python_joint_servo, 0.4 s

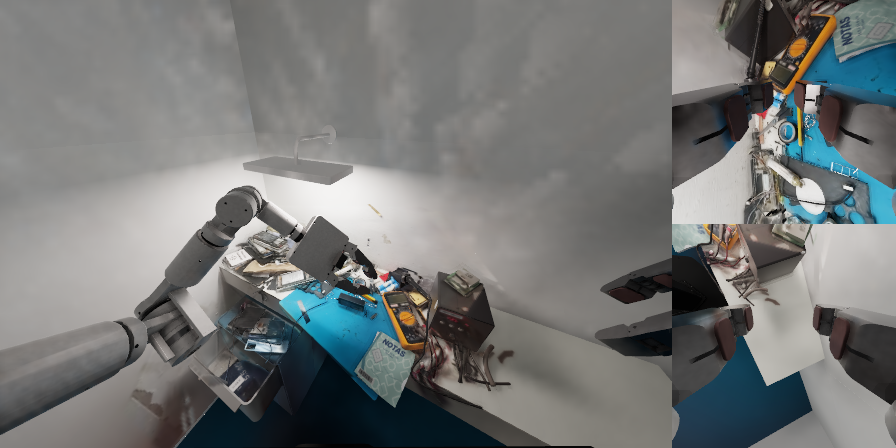R joints 75 27 -12 -101 124 123 1, 264 -511 269, 33 -2 -94, 63 -74 23, 101. L joints -142 -96 134 -99 -59 88 65, 497 -115 101, 3 -74 -67, -62 52 -59, 42. Torso joints 97. Base. Camera 53 -1 580, 87 -1 -50, 0 -100 0
right.servo_j([1.315, 0.472, -0.206, -1.754, 2.163, 2.143, 0.014])
right.gripper.move(0.101)
left.servo_j([-2.481, -1.671, 2.346, -1.724, -1.025, 1.541, 1.134])
left.gripper.move(0.042)
torso.move(0.097)
base.move(0.000, 0.000, 0.000)

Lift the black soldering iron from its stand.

left.servo_j([-2.474, -1.677, 2.370, -1.695, -1.020, 1.472, 1.232])
left.gripper.move(0.045)
